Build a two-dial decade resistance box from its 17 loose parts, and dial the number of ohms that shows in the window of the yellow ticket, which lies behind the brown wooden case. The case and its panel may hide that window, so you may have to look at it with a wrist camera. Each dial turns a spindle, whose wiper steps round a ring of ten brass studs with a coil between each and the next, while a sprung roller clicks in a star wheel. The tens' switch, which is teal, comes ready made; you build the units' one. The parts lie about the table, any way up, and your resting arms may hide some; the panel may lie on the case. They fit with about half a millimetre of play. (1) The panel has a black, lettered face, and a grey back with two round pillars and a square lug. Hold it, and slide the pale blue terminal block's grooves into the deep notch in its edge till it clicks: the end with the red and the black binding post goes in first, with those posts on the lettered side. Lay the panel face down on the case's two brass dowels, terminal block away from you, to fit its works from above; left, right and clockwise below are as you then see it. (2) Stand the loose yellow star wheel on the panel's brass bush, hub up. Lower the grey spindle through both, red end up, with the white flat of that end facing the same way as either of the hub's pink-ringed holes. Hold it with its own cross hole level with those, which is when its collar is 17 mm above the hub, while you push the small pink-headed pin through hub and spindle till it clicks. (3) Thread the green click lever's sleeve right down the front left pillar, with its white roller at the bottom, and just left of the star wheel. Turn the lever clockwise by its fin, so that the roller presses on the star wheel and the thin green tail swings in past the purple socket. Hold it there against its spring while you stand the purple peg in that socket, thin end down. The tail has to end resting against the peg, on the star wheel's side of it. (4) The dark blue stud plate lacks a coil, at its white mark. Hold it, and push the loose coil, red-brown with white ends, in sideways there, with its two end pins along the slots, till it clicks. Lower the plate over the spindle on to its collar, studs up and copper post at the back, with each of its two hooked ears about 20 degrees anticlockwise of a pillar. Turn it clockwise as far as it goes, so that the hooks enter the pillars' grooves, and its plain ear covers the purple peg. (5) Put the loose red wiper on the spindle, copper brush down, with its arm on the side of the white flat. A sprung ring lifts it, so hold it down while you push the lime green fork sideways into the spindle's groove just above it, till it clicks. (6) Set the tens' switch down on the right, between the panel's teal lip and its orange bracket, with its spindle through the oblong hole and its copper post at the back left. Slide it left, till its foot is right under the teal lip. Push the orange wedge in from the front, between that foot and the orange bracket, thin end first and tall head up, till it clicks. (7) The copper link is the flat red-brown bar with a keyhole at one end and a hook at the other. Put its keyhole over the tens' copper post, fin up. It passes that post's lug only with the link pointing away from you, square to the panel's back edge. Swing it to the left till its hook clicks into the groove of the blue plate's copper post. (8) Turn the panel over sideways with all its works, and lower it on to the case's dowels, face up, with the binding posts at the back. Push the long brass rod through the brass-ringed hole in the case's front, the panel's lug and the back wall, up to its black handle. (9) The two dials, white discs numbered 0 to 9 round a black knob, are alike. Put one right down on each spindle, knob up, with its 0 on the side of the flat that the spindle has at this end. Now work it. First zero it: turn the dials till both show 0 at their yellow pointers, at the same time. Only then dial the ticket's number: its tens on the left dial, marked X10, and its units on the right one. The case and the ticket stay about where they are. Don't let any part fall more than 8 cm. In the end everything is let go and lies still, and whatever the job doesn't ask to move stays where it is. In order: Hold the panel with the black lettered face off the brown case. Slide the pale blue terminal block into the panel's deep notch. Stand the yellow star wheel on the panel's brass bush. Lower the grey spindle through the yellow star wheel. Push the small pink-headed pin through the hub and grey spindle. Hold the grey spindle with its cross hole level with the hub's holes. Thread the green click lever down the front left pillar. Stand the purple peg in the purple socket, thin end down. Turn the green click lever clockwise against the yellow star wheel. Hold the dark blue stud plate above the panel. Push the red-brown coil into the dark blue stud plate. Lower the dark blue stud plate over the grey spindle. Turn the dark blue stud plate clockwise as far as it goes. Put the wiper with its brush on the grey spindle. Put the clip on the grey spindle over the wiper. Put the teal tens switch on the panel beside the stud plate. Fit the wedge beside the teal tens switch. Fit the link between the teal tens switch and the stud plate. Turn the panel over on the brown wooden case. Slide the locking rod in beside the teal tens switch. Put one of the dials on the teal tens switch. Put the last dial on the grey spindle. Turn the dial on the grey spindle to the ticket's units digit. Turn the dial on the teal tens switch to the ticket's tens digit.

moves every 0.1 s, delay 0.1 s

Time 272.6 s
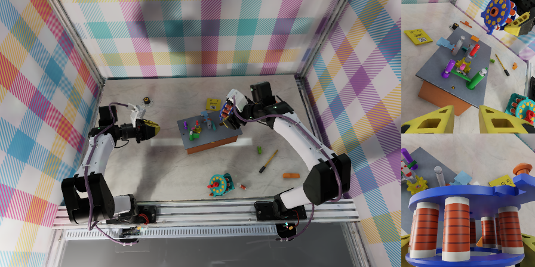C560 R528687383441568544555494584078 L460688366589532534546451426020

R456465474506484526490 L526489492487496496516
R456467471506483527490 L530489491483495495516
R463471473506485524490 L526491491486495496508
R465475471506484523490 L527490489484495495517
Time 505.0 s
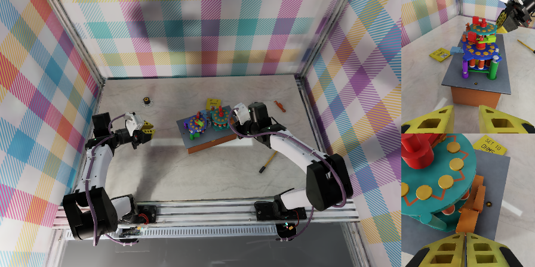C560 R536708384455568558579500561000 L454688364583531546549499413020

R511512492494503495500
R512513492493504495500
R512513492493504495500
R512511493493503495500
R512509493494503495500
R511507494494503495500
R511506494494503495500
R511506494494503495500
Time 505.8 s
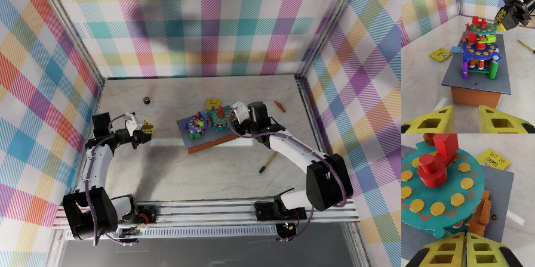C560 R535706385453566559578501562000 L454688364583531546549499413020

R511506494494503495500
R511506494494503495500
R511506494494503495500
R510507494494503496500
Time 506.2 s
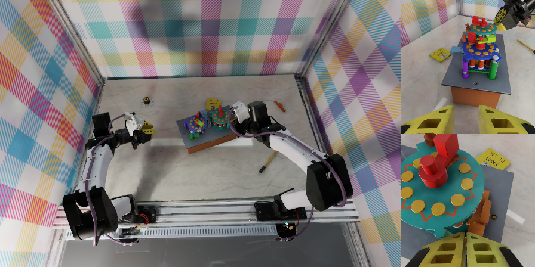C560 R535706384453566558578501562000 L454688364583531546549499413020

R508508493495502496500
R507507495496502497500
R505504497498501498500
R503501499
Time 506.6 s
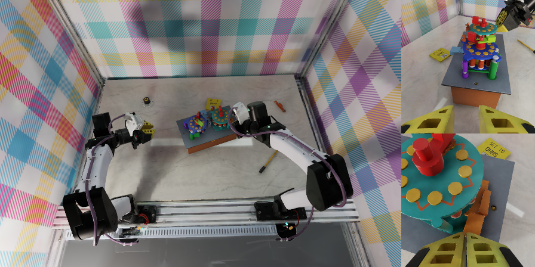C560 R536708383456571556579501561000 L454688364583531546549499413020

hold
R500498501
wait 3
R500499503
R500499506
R500500508
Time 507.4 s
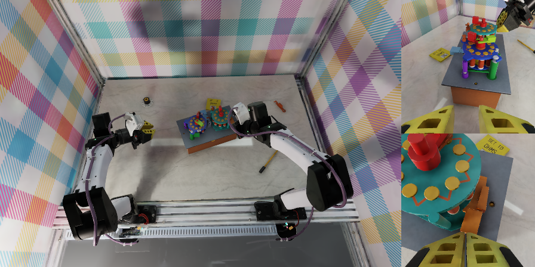C560 R537708383457571556580501560000 L454688364583531546549499413020

R498502509
R497507506
R496511505
R496512504
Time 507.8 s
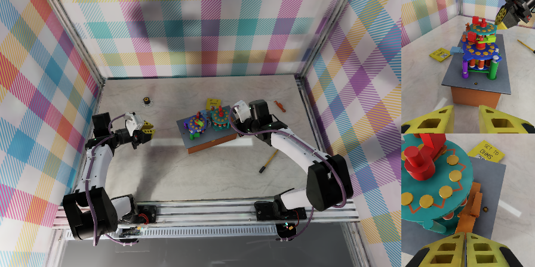C560 R538706384457570557580500560000 L454688364583531546549499413020

R496511504
R496509504
R496509504
R497507503
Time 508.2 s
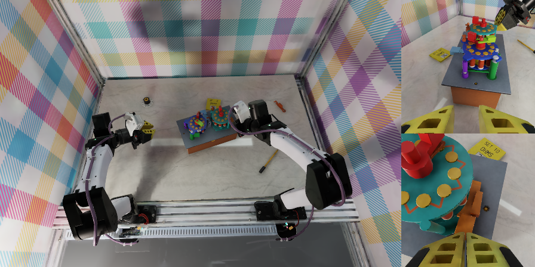C560 R537708385458571557580500560000 L454688364583531546549499413020

R498504502
R499504500
R499504499
R499503498
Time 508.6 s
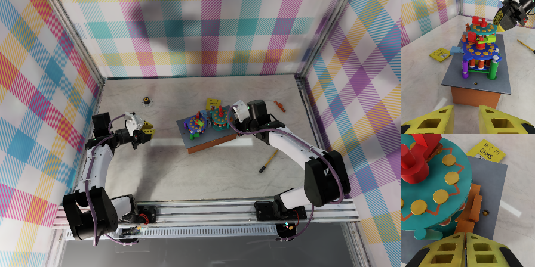C560 R537708386457570557580500560000 L454688364583531546549499413020

R500504497
R500503497
R500503497
R500504497
R500503497
R500503497
R498505496
R497507496
R498507495
R500507494
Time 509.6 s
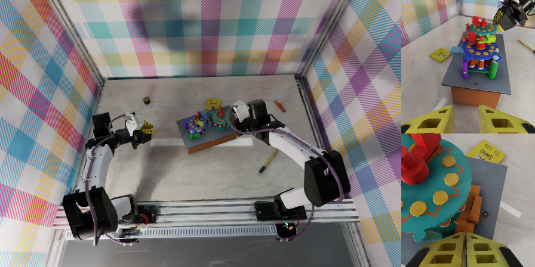C560 R537708386457569558580499560000 L454688364583531546549499413020

R501507492
R502507490497500499500
R502507490497500499500
R502507489496500499500
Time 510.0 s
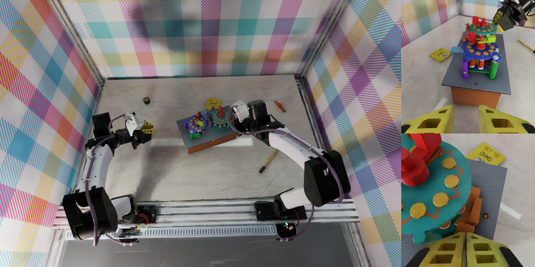C560 R537708387457568559580499560000 L454688364583531546549499413020

R502507489496500499500
R502507489496500499500
R502507489496500499500
R502507489496500499500
R502508490496500499500
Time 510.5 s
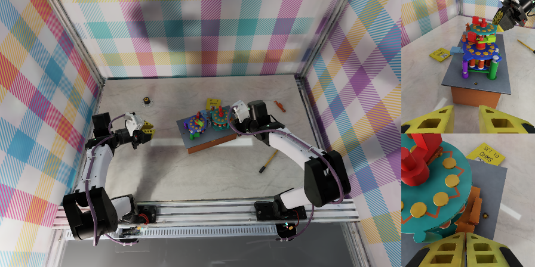C560 R537708386456568559580499560000 L454688364583531546549499413020

R502507491496500499500
R501507493496500499500
R501507494496500499500
R501506495497500499500
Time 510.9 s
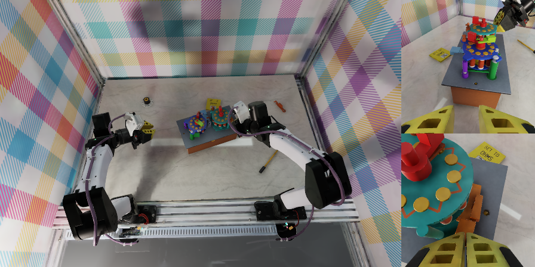C560 R537708385456568559580499560000 L454688364583531546549499413020

R501505495497500499500
R501505496
R501505496
R501505497
R501505497
R501505497
R501505497
R501505497
R501505497
R501505497
R501505497
R501505497
R501505497
R504500497
R507495498499500499500
R512491496
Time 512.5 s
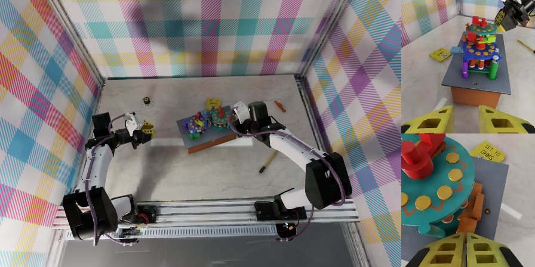C560 R537708385456569558580500560000 L454688364583531546549499413020

R516486497499501499500
R519469517507501502500
R524459533513501503500
R526460548515501502514
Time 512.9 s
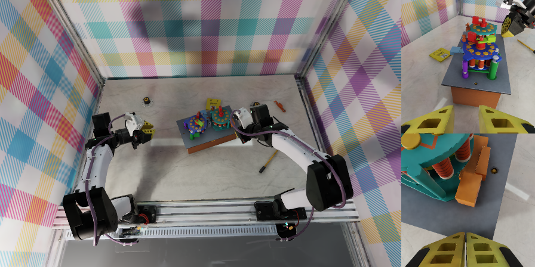C560 R543714378460579546581506559000 L454688364583531546549499413020

R522461560517499502508
R518463568519498503505
R519466570520497503504
R522467569520497502506
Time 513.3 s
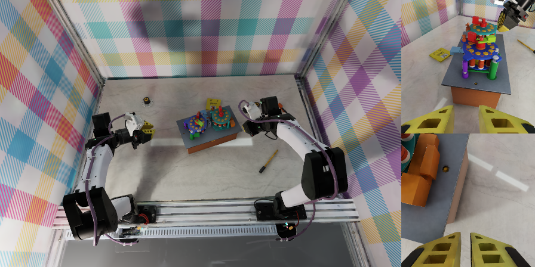C560 R552714385463582543583508556008 L454688364583531546549499413020

R523467570521497501500
R525469569522498501506
R528471568522498501507
R530473567521498501500
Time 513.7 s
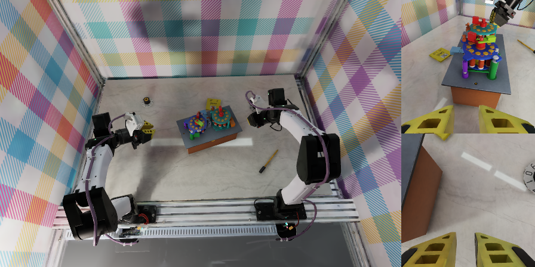C560 R560717396463582543583509554017 L454688364583531546549499413020

R533474568522498500507
R535475565522498500507
R536477562522498499500
R539478561522498499507
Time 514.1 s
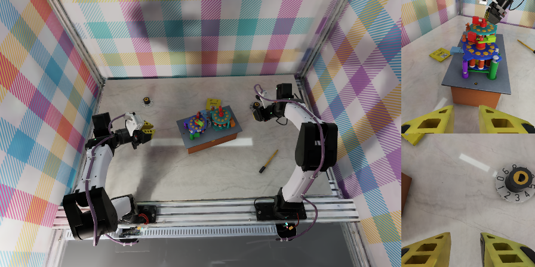C560 R570721407462581544584511553026 L454688364583531546549499413020

R541479560522498498507
R542480559522498498500
R544482556522498497500
R545484554521498497500
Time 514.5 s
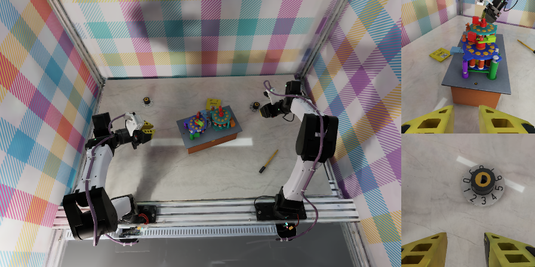C560 R580725414462581545585511551032 L454688364583531546549499413020

R544484551521498497500
R544484549521498497500
R541484545521497496500
R538482543521497496500
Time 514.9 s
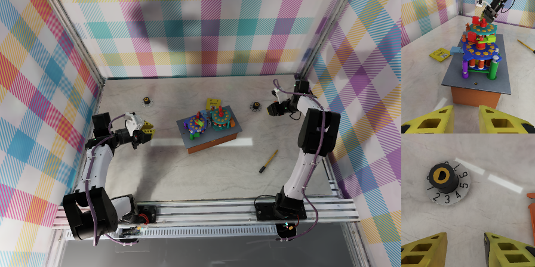C560 R590730419462579547586512550032 L454688364583531546549499413020

R534481541521497495500
R530479539520498495500
R528478538520498495500
R527477537520498495500
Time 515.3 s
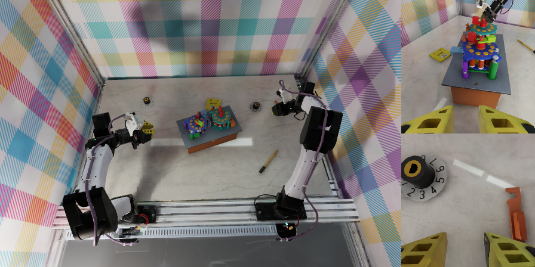C560 R596733422461579548586512550032 L454688364583531546549499413020

R524476536520498495500
R524476536519498495500
R524476536519498494500
R525476536519499494500
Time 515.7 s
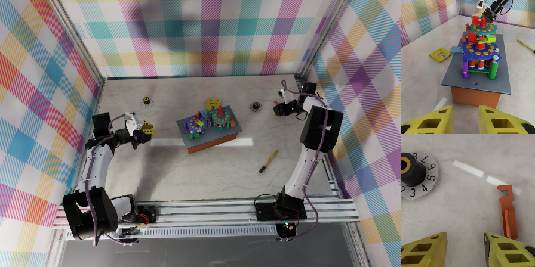C560 R598734423460578548585512551032 L454688364583531546549499413020

R526478534519499494500
R524477534519499495500
R522476534519499495500
R520474534519498494500
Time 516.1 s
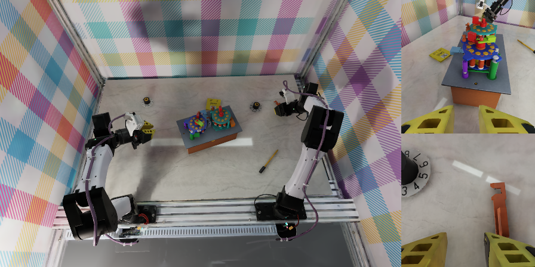C560 R600735423460578548586512550032 L454688364583531546549499413020

R520472535520498494500
R519473534519498494500
R519474534519499494500
R518476531518499494500
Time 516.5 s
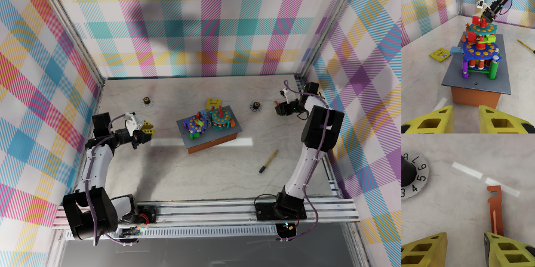C560 R601734424460577550585511551032 L454688364583531546549499413020

R513481526516499495500
R509485522513499495500
R506488519511499496500
R505490515509500497500
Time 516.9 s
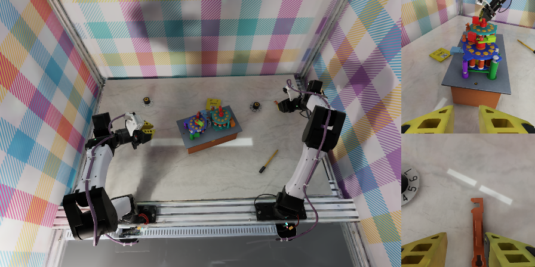C560 R604731428461574556585505552032 L454688364583531546549499413020

R504492512507500497500
R503495508504500498500
R502497504
R501499502
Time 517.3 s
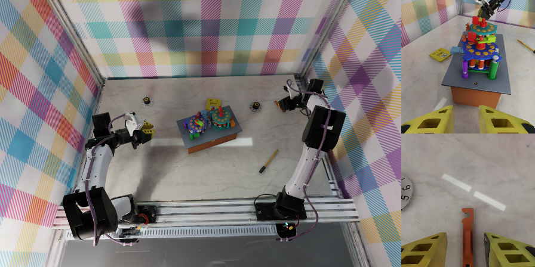C560 R605729431463571560585500553032 L454688364583531546549499413020

hold
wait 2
R500507499
R500513499
R500513499
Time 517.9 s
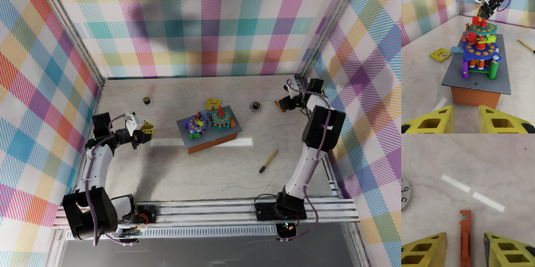C560 R605729432463570561585499553032 L454688364583531546549499413020

R500515498
R499516497
R499517496
R498517494
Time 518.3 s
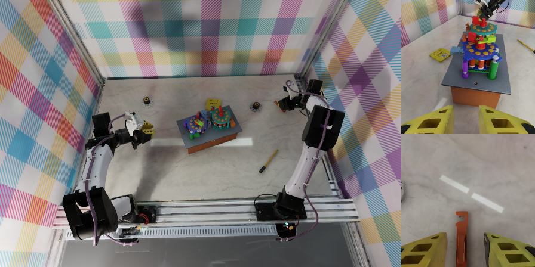C560 R606731433463570562585498553032 L454688364583531546549499413020

R498518493497501501494
R497519492497501501494
R497519492497501501500
R497518492496501502494
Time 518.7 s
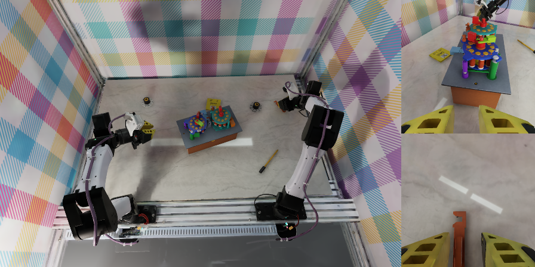C560 R606733434463569562585498553027 L454688364583531546549499413020

R497517492496501502494
R497515493497501501500
R498512493497500501500
R497511492497500501500
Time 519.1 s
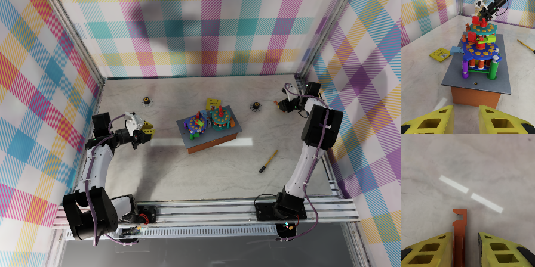C560 R606735433463569562585498553021 L454688364583531546549499413020

R497511492496501501500
R497511492496501502500
R497511492496501502500
R498510493497501501500
R498507494
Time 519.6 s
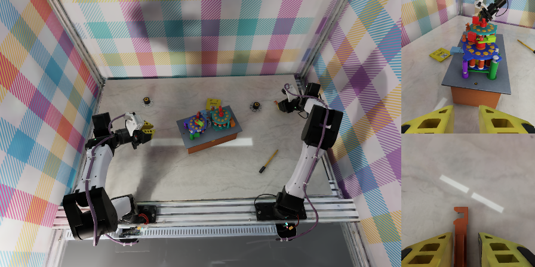C560 R606736433463570561585499553021 L454688364583531546549499413020

R499504497
hold
R501498501
R501498501
